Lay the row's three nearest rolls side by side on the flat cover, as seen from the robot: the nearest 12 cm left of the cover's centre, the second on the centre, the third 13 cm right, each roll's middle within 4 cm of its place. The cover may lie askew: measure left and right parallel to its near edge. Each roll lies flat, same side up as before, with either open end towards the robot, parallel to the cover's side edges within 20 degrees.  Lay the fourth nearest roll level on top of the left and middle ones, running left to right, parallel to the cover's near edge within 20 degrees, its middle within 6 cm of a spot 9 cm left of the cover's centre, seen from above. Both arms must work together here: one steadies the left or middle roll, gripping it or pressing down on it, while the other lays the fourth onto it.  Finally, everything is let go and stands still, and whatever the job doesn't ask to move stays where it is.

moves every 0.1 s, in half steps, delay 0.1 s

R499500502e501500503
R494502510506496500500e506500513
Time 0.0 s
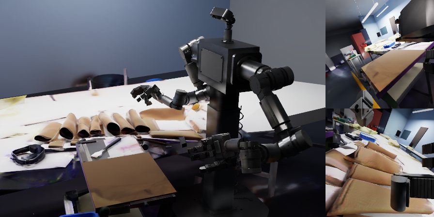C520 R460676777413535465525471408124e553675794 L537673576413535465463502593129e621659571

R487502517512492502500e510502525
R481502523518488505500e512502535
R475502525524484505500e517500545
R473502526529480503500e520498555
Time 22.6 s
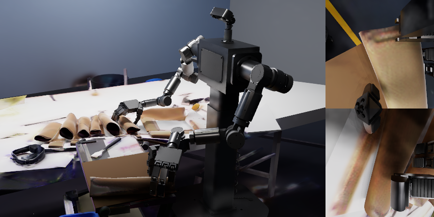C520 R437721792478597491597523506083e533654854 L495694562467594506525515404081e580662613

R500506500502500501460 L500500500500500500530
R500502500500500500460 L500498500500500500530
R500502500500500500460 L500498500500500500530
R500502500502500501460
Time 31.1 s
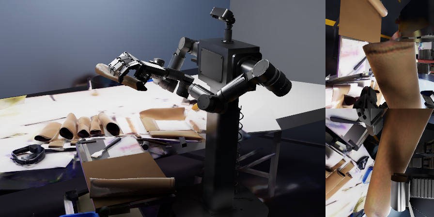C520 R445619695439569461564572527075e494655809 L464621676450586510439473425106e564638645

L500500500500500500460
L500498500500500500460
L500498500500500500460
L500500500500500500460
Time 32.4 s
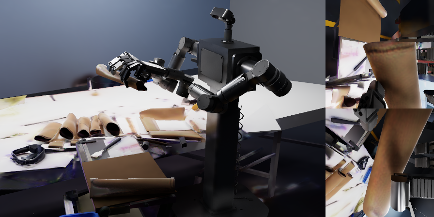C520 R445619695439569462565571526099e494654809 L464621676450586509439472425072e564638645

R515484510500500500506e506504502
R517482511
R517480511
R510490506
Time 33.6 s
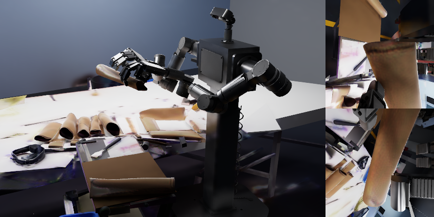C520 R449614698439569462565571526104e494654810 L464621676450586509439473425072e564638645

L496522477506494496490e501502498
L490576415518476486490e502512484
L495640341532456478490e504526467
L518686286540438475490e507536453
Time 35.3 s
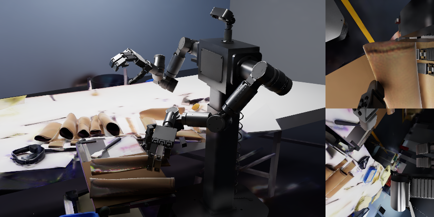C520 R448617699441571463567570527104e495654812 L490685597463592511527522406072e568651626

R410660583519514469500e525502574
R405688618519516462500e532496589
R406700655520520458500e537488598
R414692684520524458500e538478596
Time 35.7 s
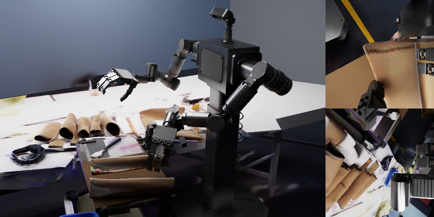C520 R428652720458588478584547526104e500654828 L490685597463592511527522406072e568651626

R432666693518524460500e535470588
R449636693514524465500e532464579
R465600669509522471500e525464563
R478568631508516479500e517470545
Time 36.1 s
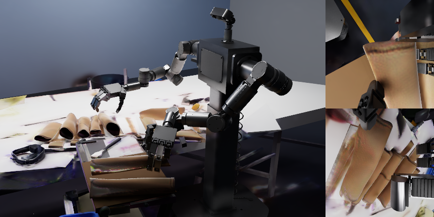C520 R415685760483598493598518513104e507648846 L490685597463592511527522406072e568651626

R487534579504510489500e511482526
R495510530e505494508
R500502504
hold
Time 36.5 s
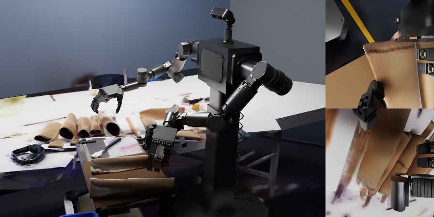C520 R412692774489599496599511507104e509645851 L490685597463592511527522406072e568651626

hold
hold
R500512500500500500491 L501504498
R500524500500500500491 L499508497
R500528500 L498510499
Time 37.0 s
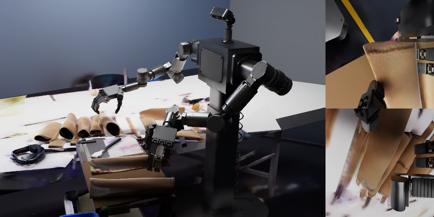C520 R412693774489599496599511507094e511647850 L490685597462592511527522406072e568651626

R501528498499498502500 L500510500
R501528498e529542468 L500510500
R501528496 L500510500
R501528498 L498510499
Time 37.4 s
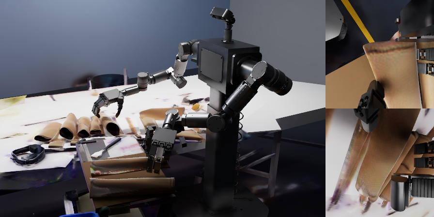C520 R412699774489599496599512508094e516654844 L490687596462592511527522406072e568651626

R501526498499500502500 L498510499502500501490
R501524498e532540450 L500514500
R501526498 L500518500
R501528498 L502518501
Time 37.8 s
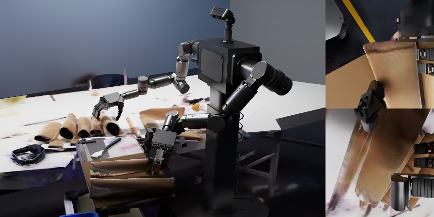C520 R412705774488599496599512508094e521662835 L489690596462592512527523406072e568651627

R501524496 L502516501
R501522498 L500514500
R501524498 L500512500
R501516498498502499493 L500506500
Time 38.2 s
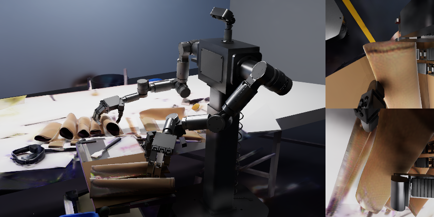C520 R412711774488599497599513508094e525667826 L490694596462592512527523406072e568651627

R501506498498500499493
R498502499500500500460 L500500500500500500534
R499502497500500500460 L500498500500500500534
R500502500500500500460 L500498500500500500534
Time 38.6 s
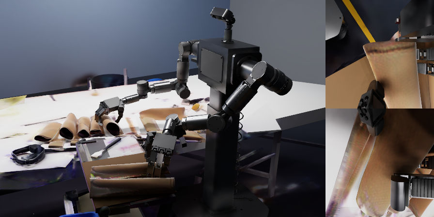C520 R412712774488599496599512507067e525668822 L490694596462592512527523406081e568651628

R500500500500500500460
R500500500500500500460 L501498498
L501494498
R500492500 L501488498
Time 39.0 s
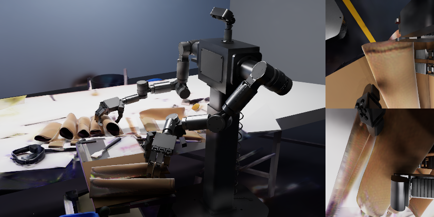C520 R412712774488599496599512507067e525668822 L489694597462592512526523406092e568651627

R500484500 L501482496
R500478500 L501486496
R501474503 L501492498
R503472503 L503494499
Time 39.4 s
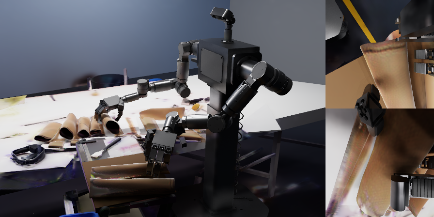C520 R412709773488599495599512507067e524666828 L489691596461591512526524407092e568652626

R502476505 L503494499
R502478505 L501494498
R501474503 L501494498
R501474503 L501494498
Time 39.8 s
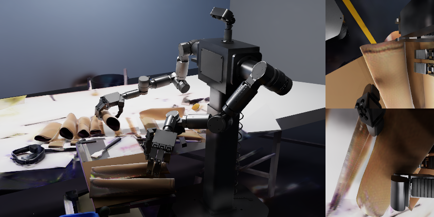C520 R412703774488599496599512507067e520660839 L490690596461591512527524407092e569652626

R503476503 L501494498
R503476503 L501486498
R501474503 L503478497
R503472503 L502474494
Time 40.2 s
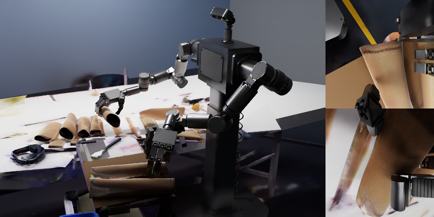C520 R413698774488599496599512507067e516653847 L490687596462592512527524407092e569652625

R504476501 L502478494
R502476501 L501478496500500500509
R504474501 L501474498500500500509
R504474501 L500472500500500500505
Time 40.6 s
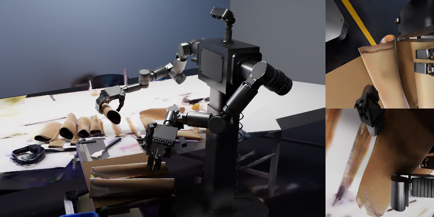C520 R414693774488599496599512507067e513647851 L490682595462592512527524407098e568652624

R501476503 L500476500
R499488502 L501488498
hold
hold
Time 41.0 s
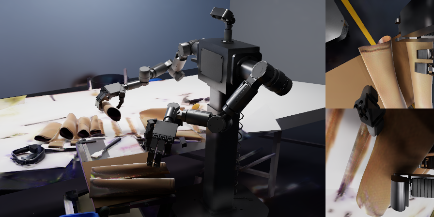C520 R414689775488599496599512507067e511643854 L490678595462592512527523406100e567651623

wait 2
L473482530504510501500e491490507
L412438606512538509500e470464529
L361380693516568515500e453436549
L361338744512582520500e451418560
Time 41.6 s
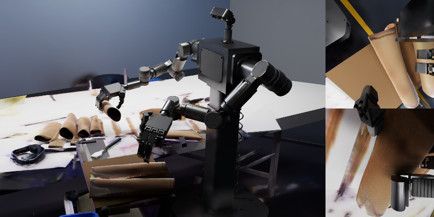C520 R414689775488599496599512507067e511643854 L478670610463590524507529405100e564646627

L400334738505576521500e461420558
L450384663499550515500e479446539
L485448567500520506500e492476516
L498492512
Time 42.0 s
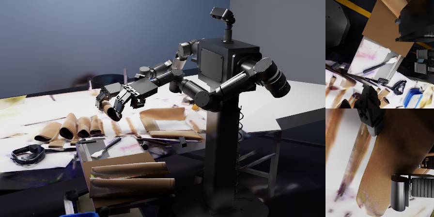C520 R414689775488599496599512507067e511643854 L460641651468584543461530413100e557633637

hold
hold
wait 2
R498498489499498502490e498504495
R494494459497492503490e492518477
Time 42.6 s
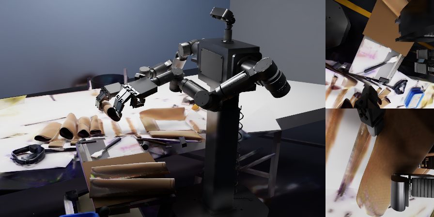C520 R414689775488599496599512507067e510643853 L460641652469584544460530413101e557632637

R490488415493484506490e481534454
R489478367490476509490e468542428
R497464325491468513490e456542404
R509442287491460518490e445532380
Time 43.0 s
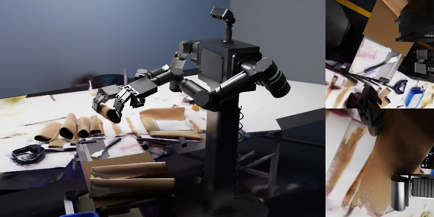C520 R412686753484598489596518521067e505649841 L460641652469584544460530413101e557632637

R527420262496452522490e437516364
R546400256502450529490e436492355
R566382262504450529490e440472355
R575386293509454531490e453460366
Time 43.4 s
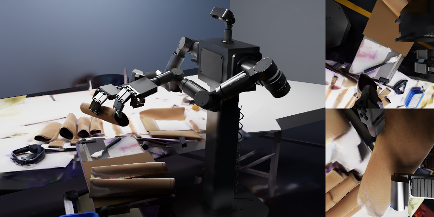C520 R420668703474594479579534551067e492651813 L460641652469584544460530413101e557632637

R573384316514458542490e464452370
R562412372509470531490e476456407
R537448431504484517490e487470450
R516480474502494505490e496488481
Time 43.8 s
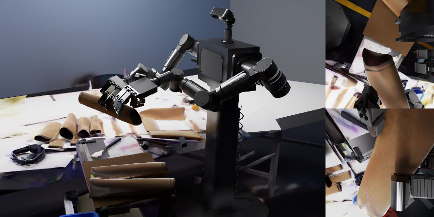C520 R434648670458588477553544572067e485643792 L460641652469584544460530413101e557632637

R501498496
R498500499
hold
hold
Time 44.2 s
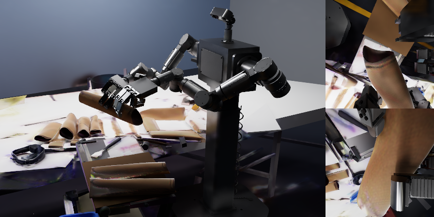C520 R434647669457587478552544573067e485641790 L460641652469584544460530413101e557632637

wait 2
R503490497
R505478491
R502474490497500501490
R502474490
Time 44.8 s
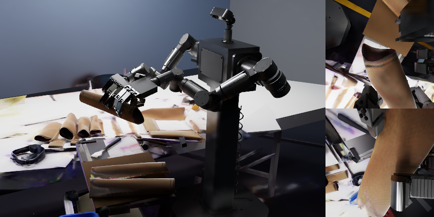C520 R436645667458588477552544573067e484640789 L460641652469584544460530413101e557632637

R506474490
R504474489
R504474489
R503484493
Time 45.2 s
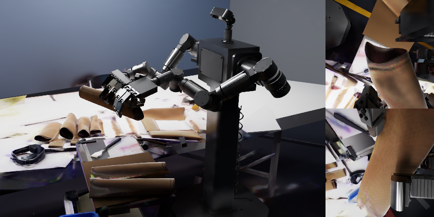C520 R436639665458588477552545573067e485640786 L460641652469584544460530413101e557632637

R502490494
R502488494
R501492496
hold
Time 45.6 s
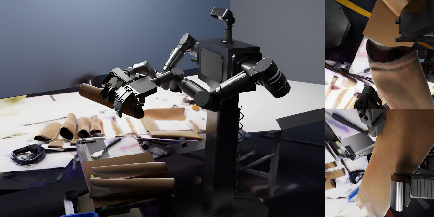C520 R437636664458587476552545573067e486641783 L460641652469584544460530413101e557632637

hold
hold
L500498500500500500460
L500498500500500500460
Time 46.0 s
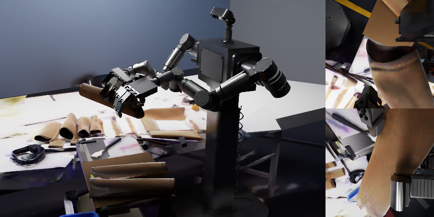C520 R437636664458588476552545573067e486641783 L460641652469584544460530413080e557632637

L500498500500500500460
L500498500500500500460
L500500500500500500460
L500500500500500500460
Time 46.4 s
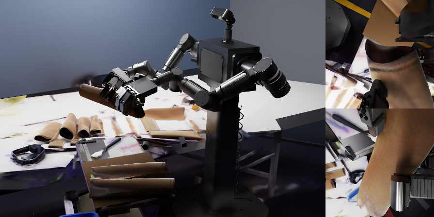C520 R437636664458588477552544573067e486641783 L460641651469584543460530413058e557632637

L500498500500500500460
hold
R500498500498500499540
R500498500498500499540
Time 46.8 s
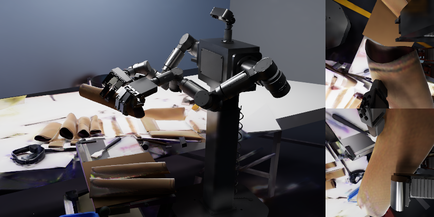C520 R437636664458588476552545573066e486641783 L460641651469584543460530413058e557632637

R501498503500500500540
R501496503500500500519
R507486503500500500515
R510478506500500500506
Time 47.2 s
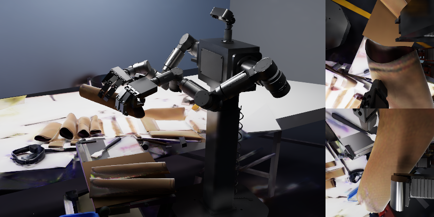C520 R437635664457587476552545573105e486641783 L460641651469585543460530413058e557632637

R510476506
R512476507
R507486503
hold
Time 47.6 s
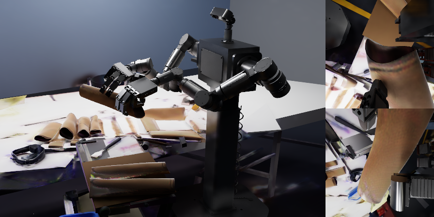C520 R440630666457587476552545573108e488642781 L460641651469585543460530413058e557632637

hold
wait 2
L501520481506490496490e501502503
L509570437518468486490e502502511
L532624401527444474490e505500519
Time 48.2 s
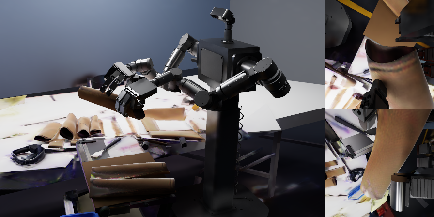C520 R440629666457587476552546573108e488643781 L460644648468583545467535412058e557632638

L560656394529434468490e504498523
L577646418523442468490e504498519
L562598455513462477490e502496516
L527538485504486491490e500498506
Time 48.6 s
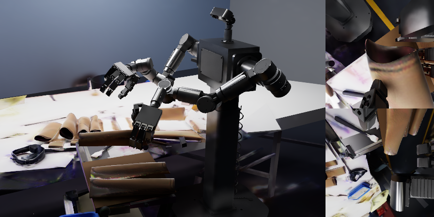C520 R440629666457587476552546573108e488643781 L473674628466582546515553416058e557632641

L504504500
hold
hold
hold
